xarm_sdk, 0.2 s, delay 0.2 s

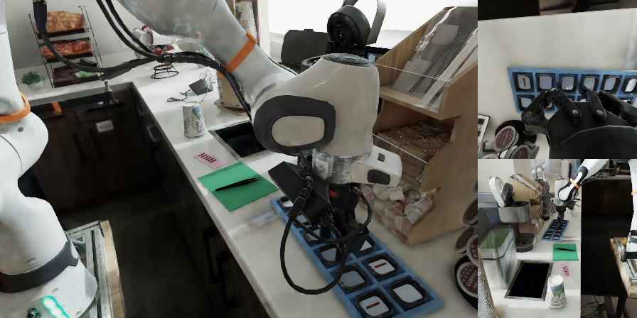R 501 -235 31, 1 0 -100, 13 99 0, 50. Camera 193 -551 468, 34 80 -49, 89 -44 -9
arm.set_servo_cartesian([501.2, -234.8, 31.3, -179.9, 0.4, 172.6])
arm.set_gripper_position(485)

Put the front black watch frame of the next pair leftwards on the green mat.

arm.set_servo_cartesian([500.5, -234.4, 24.5, -180.0, 0.0, 172.2])
arm.set_gripper_position(484)
